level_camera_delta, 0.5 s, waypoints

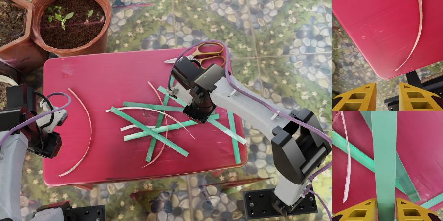R 98 937 284, -1 100 0, 58 1 81, 15. L -316 881 172, 0 100 0, 94 0 -33, 18. Camera 1013, 0 95 30, 100 0 0

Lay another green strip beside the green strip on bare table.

R570511509503573502485 L500500500500500500501
